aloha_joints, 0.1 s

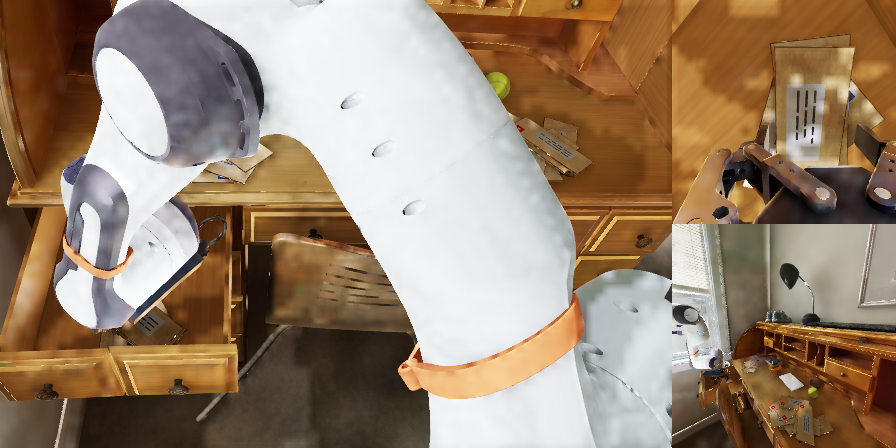R joints 28 56 3 -111 -9 168 3, 478 300 -144, 0 1 -100, -57 82 0, 88. Camera -70 233 713, 58 -29 -76, -32 -94 11
[0.485, 0.982, 0.060, -1.942, -0.158, 2.924, 0.047, 1.00]

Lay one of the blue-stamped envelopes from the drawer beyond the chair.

[0.487, 0.999, 0.057, -1.926, -0.158, 2.927, 0.047, 1.00]
